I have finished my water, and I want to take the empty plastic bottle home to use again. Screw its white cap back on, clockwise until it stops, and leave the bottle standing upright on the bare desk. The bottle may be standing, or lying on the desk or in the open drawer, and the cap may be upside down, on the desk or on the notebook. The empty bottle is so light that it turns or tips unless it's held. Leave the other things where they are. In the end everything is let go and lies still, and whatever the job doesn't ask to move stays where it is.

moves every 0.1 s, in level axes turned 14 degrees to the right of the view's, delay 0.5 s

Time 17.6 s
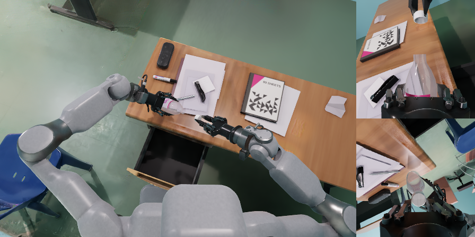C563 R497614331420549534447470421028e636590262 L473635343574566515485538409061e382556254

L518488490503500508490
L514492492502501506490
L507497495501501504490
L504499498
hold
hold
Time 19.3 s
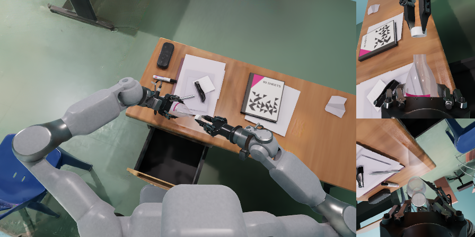C563 R497614331420549534448470420028e635591263 L480630341562576521480540411061e384549254

R498503504
R500502503e501494502
R502501502e502493501
R502501502
hold
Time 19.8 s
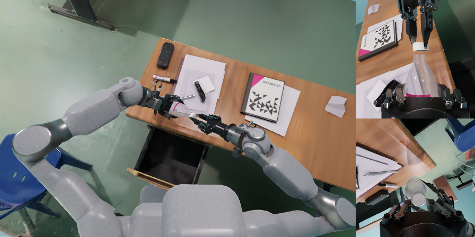C563 R491618334419548534448469421028e632595267 L480630341562576521480540411061e384548254

hold
hold
hold
hold
R499501501
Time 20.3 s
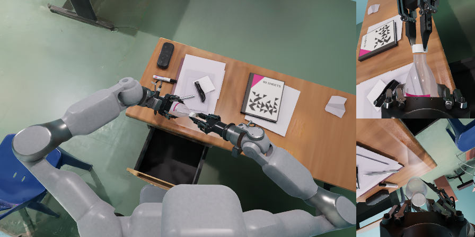C563 R491618334419548535448469421028e632595268 L480630341562576521480540411061e384548254

R498503503
R497504503
R496503502e500493506
R498502502489507505490e501493504
R499502502477514510490
R499503503473516511490
R499502503473516512490
R499502502473517512490
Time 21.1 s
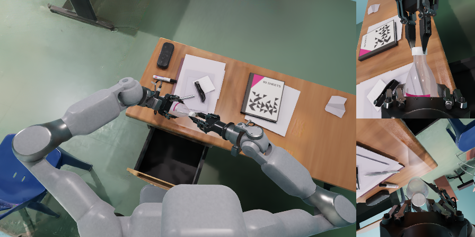C563 R490619335419548535448469421028e631596269 L480630341562576521481540411061e384548254

R500502502473517511490 L502499499
R500502501473516511490 L502499498
R500502501473516511490 L502499498
R500502501473516512490 L502499499
R501502501473517512490 L502499499
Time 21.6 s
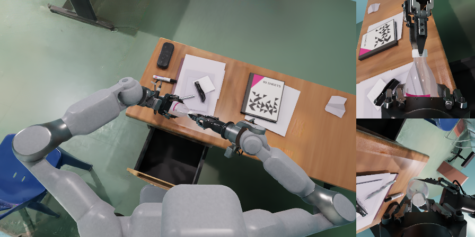C563 R489620336419548535441428462028e630597269 L480630341561576521481540410061e384548254

R501502501473517511490e495517495 L502499498
R500502500473516511490e493520495 L502499498
R500501500473516512490 L502499498
R501502500473517512490 L502499498
R501502500472517512490 L502499498
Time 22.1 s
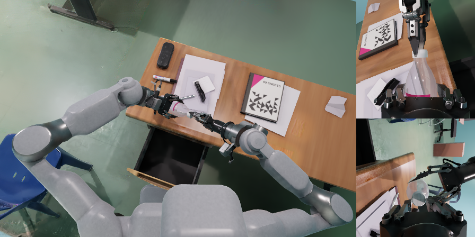C563 R489620336419548534457412521028e629601268 L480630341561576521481540410061e384548254

R500501499473516511490 L502499498
R500501500473516511490
R499501500473517512490e484528492
R499501501473517512490e482530491
R499501501473516512490
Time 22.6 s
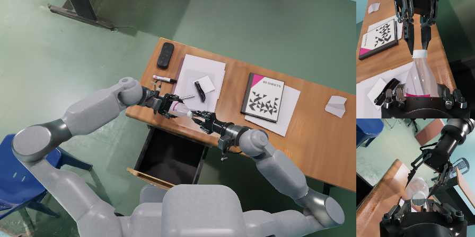C563 R489621336419548534489431571028e625609266 L480630341561576521481540410061e384548254

R500501500473516512490
R502502500472517511490e526447515
R501503500471518511490e514466511
R500502500470518511490
R500501500472516510490
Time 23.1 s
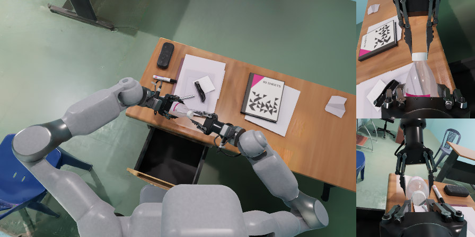C563 R488621336419547534525476594028e621616264 L480629341562576521481540411061e384548254

R500501500473516511490e498504499
R500501500474516511490
R500501500473517511490
R499501501473517511490
R500500500500500500490
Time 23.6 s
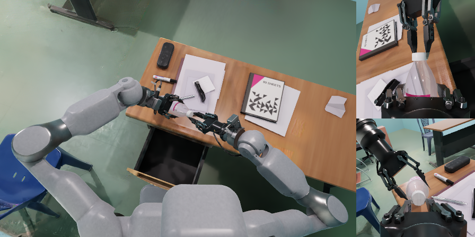C563 R489621336419548534552532579028e628605267 L480629341562576521481540411061e384548254

R500500500500500500490
R500500499492504503490
R500500500497502501490
R500500500496503502490
R499500500493505503490
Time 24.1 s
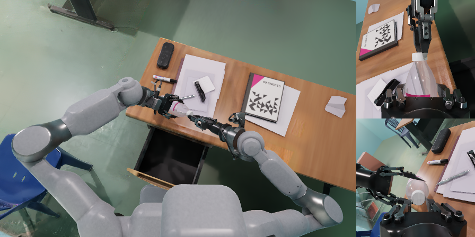C563 R488621336419548534559562552028e626608267 L480629341562576521481540411061e384548254

R500500500500500500490
R500500500500500500490
hold
hold
R501499499
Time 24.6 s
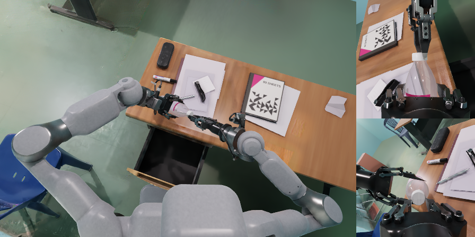C563 R488621335419548534559570540028e626608267 L480630341562576521481540410061e384548254

R503498499
R503498499e509483501
R503497499e510480502 L498500501
R503497499 L498501502
R503498500 L497501502
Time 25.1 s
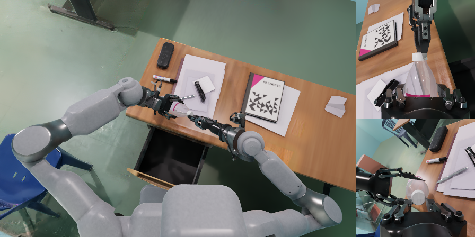C563 R488621335419548534559570540028e626607267 L480630340562576521481540410061e384548254

R500500500 L496502502
R500500500 L495502502
L495502503
L496502502
L496501502
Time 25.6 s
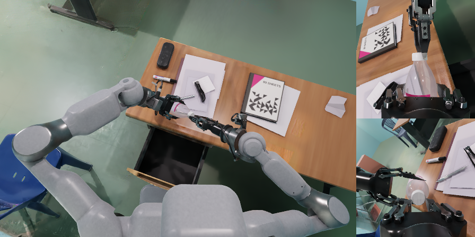C563 R490621334419548534559571540028e629603267 L482629340562575520480540411061e384548254

L496501502500499500527
L496501502500499500527
L497501502500499500524
L502500499499500500508
L503500499
L502499499
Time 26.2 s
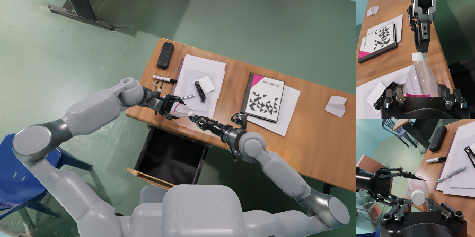C563 R490621334419548534559571540028e629603267 L481629340562576520480540411062e384548254

hold
hold
hold
hold
L498496499
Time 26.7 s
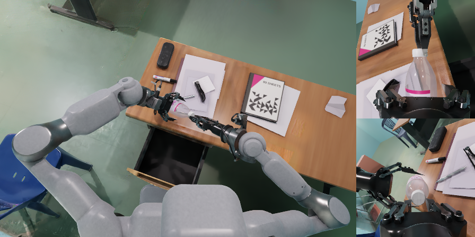C563 R490621334419548534559570540028e629603266 L480630341562576520481540410086e384548254

L495493499
L487484497
Re504488503 L482477495
R504498501501498496490e505483507 L473470495
R508497501502496492490 L468468493
R518492504505493484490 L459468492
R526490506507490477490 L453469491e485505466
R536483512508487473490e510384526 L454475493e487509469
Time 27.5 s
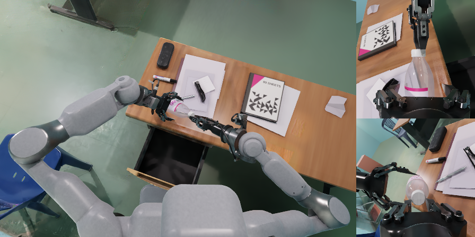C563 R490621335419548534559570540028e629601268 L476625339562576520481539410086e382547249

R521488508505491483490 L474486498
R543485517506491475490e501330499 L476489497
R538488514504491479490e492341493 L484493496
R556484518505485469490e451278472 L484493500
R578478526506480459490e402240448 L488494498
